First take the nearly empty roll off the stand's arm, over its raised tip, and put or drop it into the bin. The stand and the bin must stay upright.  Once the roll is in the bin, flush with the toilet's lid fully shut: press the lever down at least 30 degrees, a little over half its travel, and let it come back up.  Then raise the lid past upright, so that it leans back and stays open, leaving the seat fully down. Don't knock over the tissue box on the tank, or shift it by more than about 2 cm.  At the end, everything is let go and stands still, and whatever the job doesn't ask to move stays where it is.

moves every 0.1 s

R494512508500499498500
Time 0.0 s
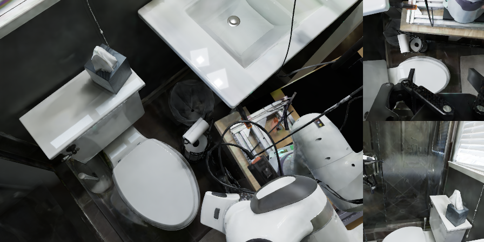C573 R536688260509594533559522422089e632601294

R489523515500499497500
R483534522501498495500
R479540527501498494500
R477541529501498493500
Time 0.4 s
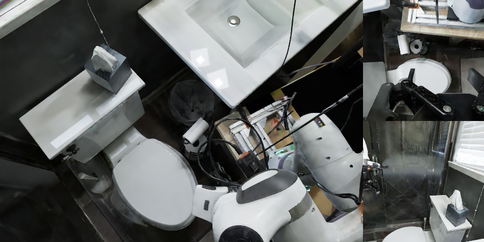C573 R532696265513593533560520423089e627598292

R477541529501497493500
R477540528501497493500
R477540528501497494500
R477540528501497494500
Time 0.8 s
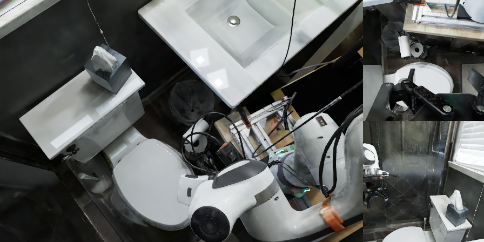C573 R526708272518592534563516424089e615592286

R477541528501497494500
R477541529501497493500
R476540529501497493500
R475539529501497493500
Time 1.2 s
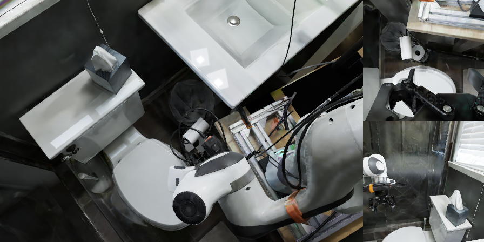C573 R522718279522591535565514425089e603589282

R473539529501497493500
R473539529501497493500
R474540530502497493500
R474541530502497494500
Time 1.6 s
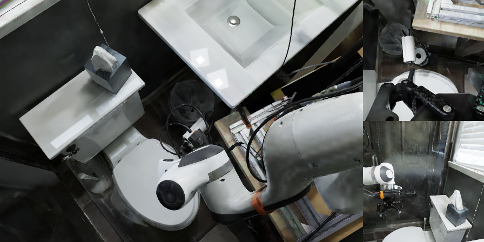C573 R516731287527589536567510427089e583589278

R475542530502497494500
R477543530501497494500
R478543531501497494500
R479543531501497494500
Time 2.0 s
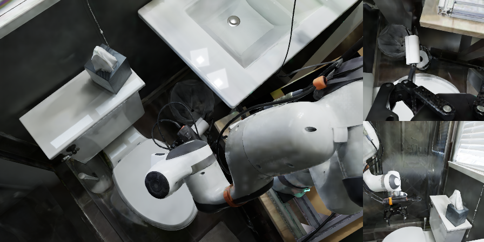C573 R512742294532587538569506428089e566593275

R481544532501497495500
R483545532501497495500
R484545532501497495500
R486545531501497496500
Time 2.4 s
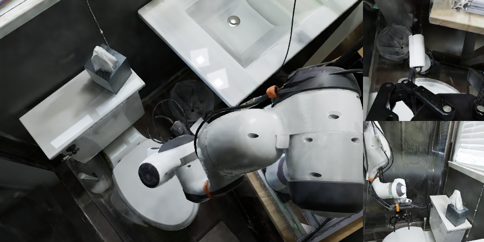C573 R509755301536585538570503428089e551600273

R487545531501497496500
R488543530501497496500
R490533524501497497500
R490529522501497498500
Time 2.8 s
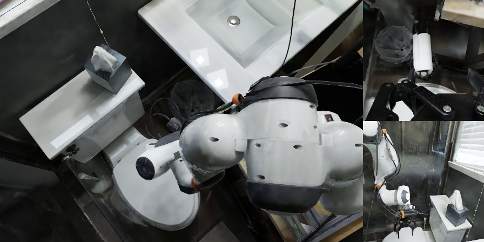C573 R507766308539583540571501429089e539608273

R491524519501497499500
R491521518
R492518516500498499500
R493516515
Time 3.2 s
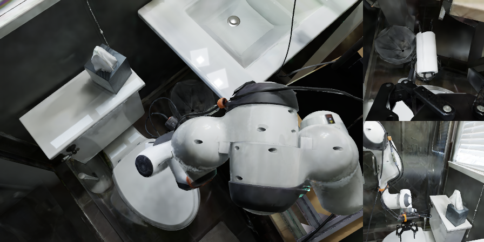C573 R506772311539582541571500430089e534613273

R494513513
R494512512
R495511511500498499500
R495510511
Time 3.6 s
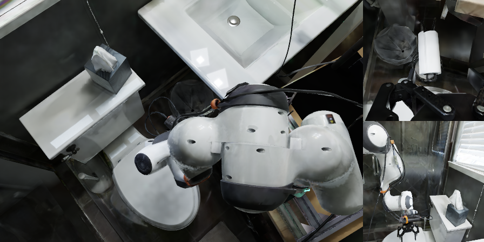C573 R506775313540582541571500430089e531616274

R495510511
R495507510
R496505509
R496502508
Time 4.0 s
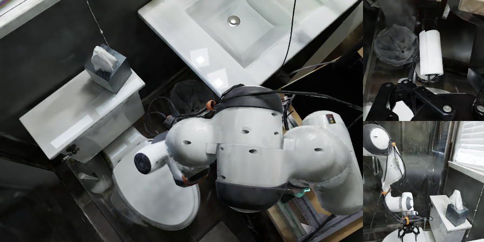C573 R505777314541581541571500430089e529618274

R496501507
R496500506
R496500506
R497501505
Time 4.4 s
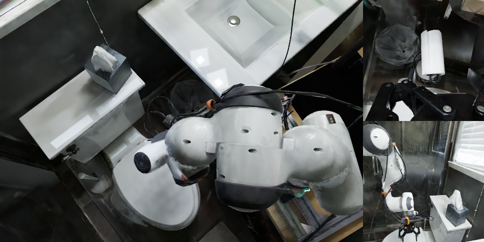C573 R505777315540582541572500431089e529618274

R499501504
hold
hold
hold
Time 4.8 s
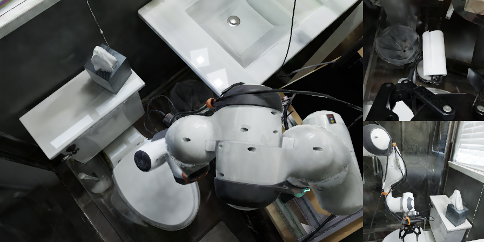C573 R505777316540582541572500431089e529619275

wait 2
R506512505
R512524511
R515529514
R518535518
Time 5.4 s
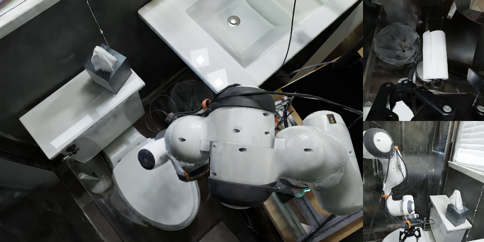C573 R507783318540582541573499432089e526622275

R519538519
R514533516501501501500
R512531515
R510527513
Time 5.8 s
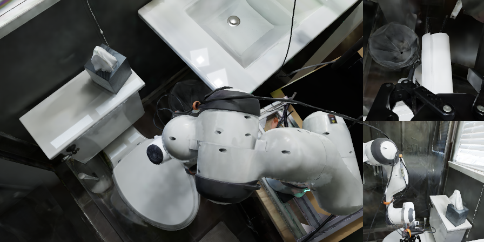C573 R513793323540582541574498433089e521630277

R508524512
R505517509
R504515508
R504512507
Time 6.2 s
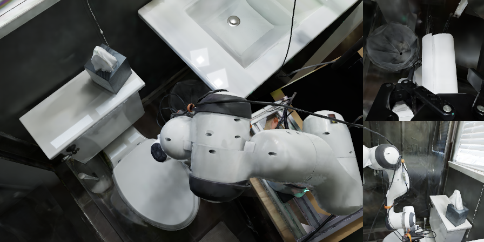C573 R515798326540582541574498433089e519635277

R504511507
R504510506
R504510506
R503509505
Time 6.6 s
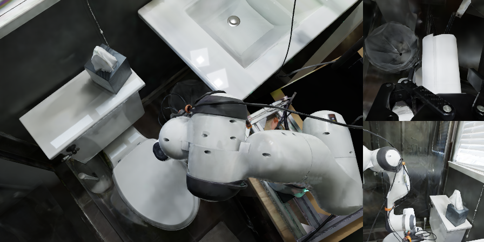C573 R516801327540582541574498433089e517638278

R503509505
R503508505
R502505504
R501503503
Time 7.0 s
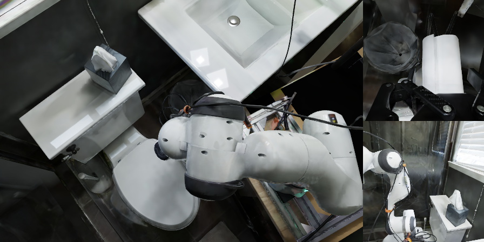C573 R517803328540582541574498433089e516640278

hold
hold
hold
hold
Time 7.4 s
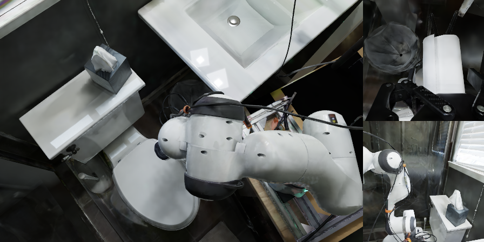C573 R517803329539582541574499432089e516640278

hold
hold
hold
hold
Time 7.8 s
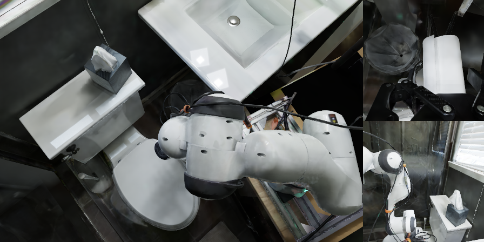C573 R517803329539582541573500431089e516640278

hold
R500500499500500499460
R500500499500500499460
R500500499500500499460
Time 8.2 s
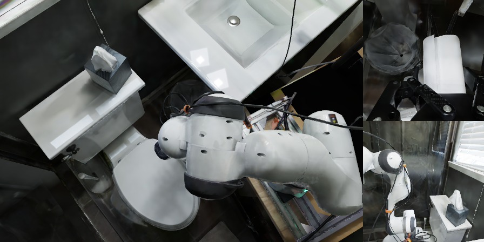C573 R517803329539582541573500431071e516640278

R500500499500500499460
R501500499500500499460
R501500499500500499460
R501500499500500499460
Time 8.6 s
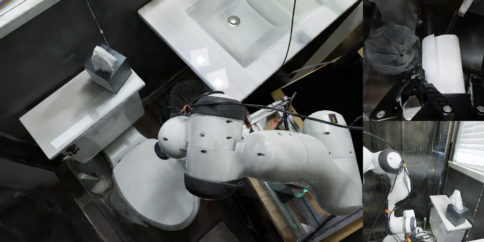C573 R517803329539582541573500432058e516640278

R501500499500500499460
hold
hold
hold
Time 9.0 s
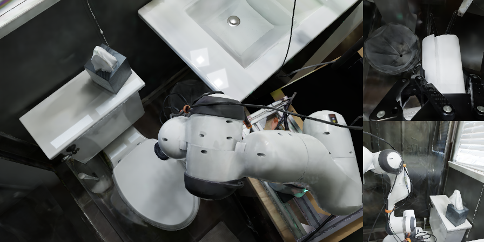C573 R517803329540582542573499432058e516640278

hold
R499496499499500501490
R497492497
R492491492495500504490
R487490486493500507490
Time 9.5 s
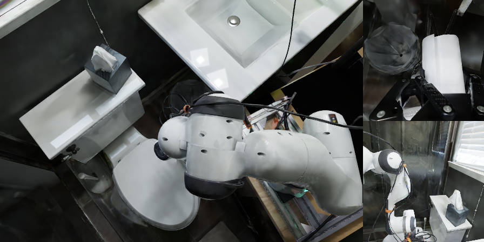C573 R516803328539582541573499431058e516640279

R481490480489500510490
R478489476487499513490
R474488471485499514490
R472487468484499515490
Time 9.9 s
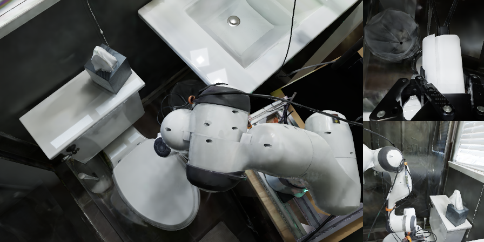C573 R510802323532589532573499431058e518636283

R470484464486499513490
R469481463488499512490
R467477461491499510490
R469474461493500507490
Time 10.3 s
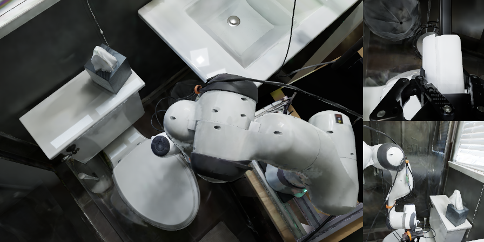C573 R500800313522595523573500432057e521632286

R478477469495500505490
R479477470497500502490
R480477472499500499490
R481478474
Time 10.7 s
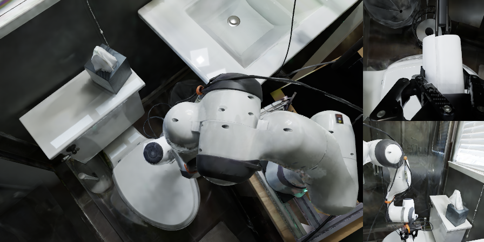C573 R493795304520596521573500432057e523628285

R472481487503500497490
R466484501505500495490
R468488508505499495490
R467491512506497494490
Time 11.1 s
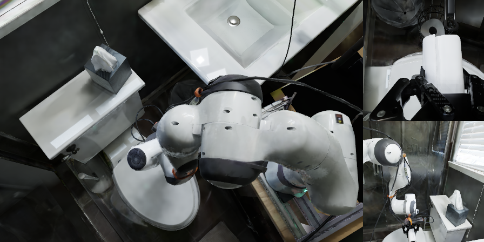C573 R483790303523594525573500432057e523627284

R471495512507496493490
R477499509506496493490
R481500509507493492490
R485500509507492491490
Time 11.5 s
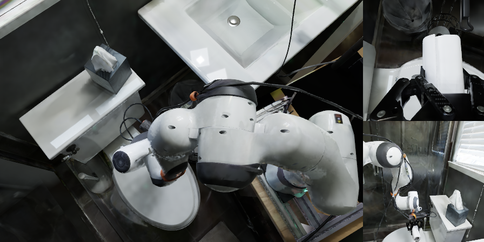C573 R476788307528590532576499435057e521630282

R488499509507491491490
R491500508506493494490
R492499509506493495490
R493498511506493495490
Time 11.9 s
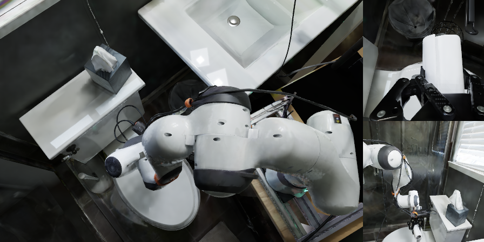C573 R474788309532587538579497439057e520633280

R493497512507492495490
R492497512507492495490
R492497511507492495490
R493497510506492495490
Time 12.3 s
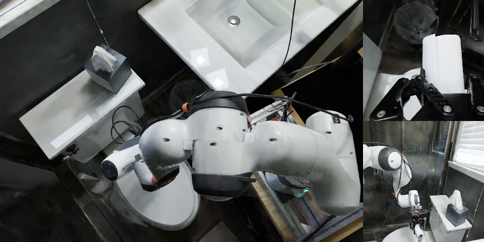C573 R473787311534583544582496443057e519635279

R495498507505494497490
R496499506503495498490
R497499504503496499490
R498499504502497499490
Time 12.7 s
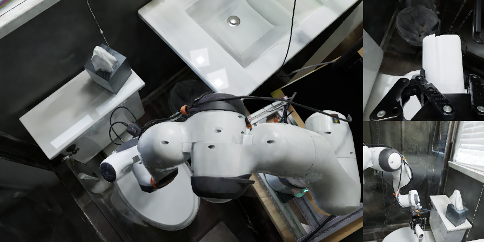C573 R472787312535582546583495445057e518636278

R498499504502497499490
R498499503502497499490
R499499502502497500490
hold
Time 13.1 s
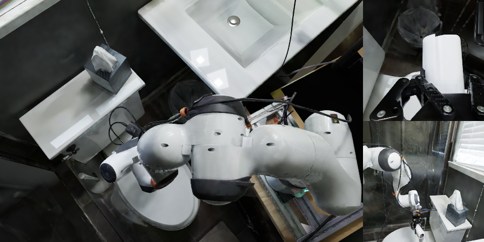C573 R472787313534581547584496446057e518636277

hold
hold
hold
hold
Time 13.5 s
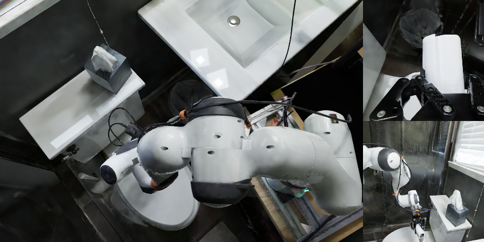C573 R471786313534581549585496448057e518636276

R508503514502500498490
R515505526504499496490
R521507537506498494490
R519506530505498495490
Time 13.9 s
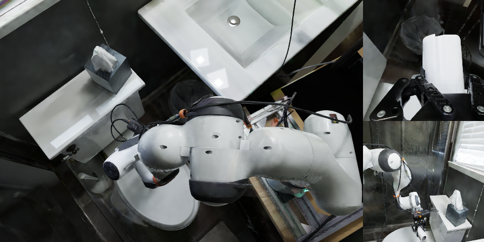C573 R475788321535577553586496449057e517638276

R520506530505498494490
R520505531506497494490
R522505536507497493490
R518504528505498494490
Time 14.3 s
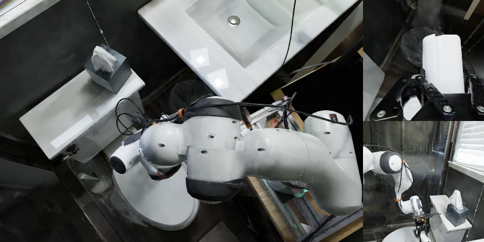C573 R480790331538572558587494451057e516641277

R519504529506498494490
R519504531506497494490
R521504537507496493490
R517504529506497494490
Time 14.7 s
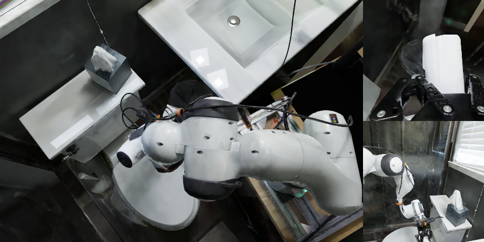C573 R486791342540566564588492453057e515644278

R518505530506498494490
R517506531506497494490
R518506537507497494490
R514506529506498495490
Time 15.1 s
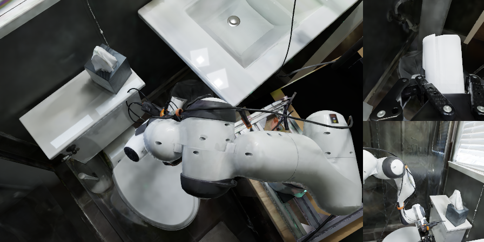C573 R492792352542559569589489455057e514648279

R514507530506498495490
R514508532507497495490
R517509537508497494490
R513508530506498495490
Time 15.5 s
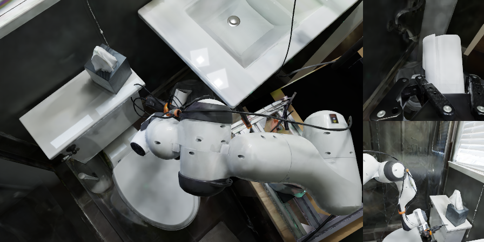C573 R497793362543552574589487457057e512653280

R514509531507498496490
R515509533507497495490
R518509538508497495490
R514509530507498496490
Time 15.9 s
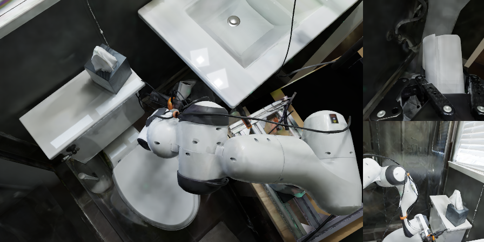C573 R502794372543544579590484460057e511660281

R515510532507498497490
R515511534507498496490
R518511537507498496490
R515511531506499497490
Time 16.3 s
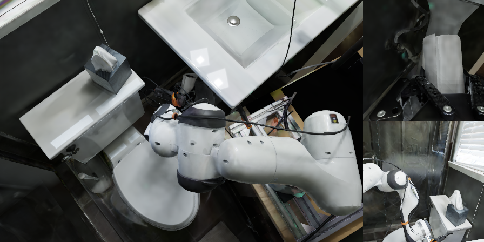C573 R507795382543536583590481461057e511667282

R514511528505499498490
R511511524505499498490
R510510521505499498490
R509509519504500499490
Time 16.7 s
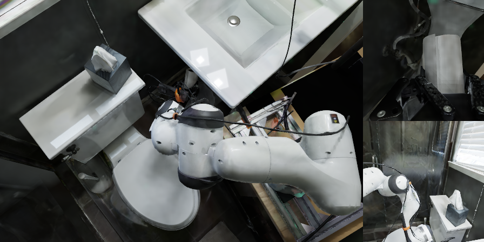C573 R510797389542531585590480463057e511672284

R509508516504500499490
R508507513503501500490
R507507511
R507506510502501500490
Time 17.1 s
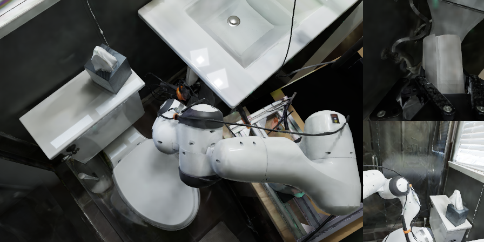C573 R512798393542528586590478463057e511676285

R507506510
R507506510503501500490
R506506507
R505506505e502503512
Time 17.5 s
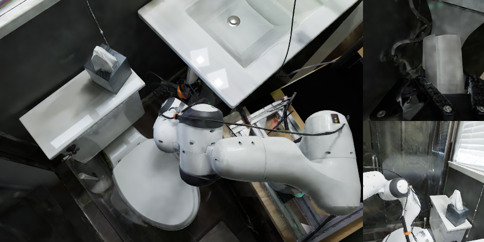C573 R513798396542526587590478464057e512678286

R504506502e502501512
R504505501
R504506499500502502490
R504506498500503502490
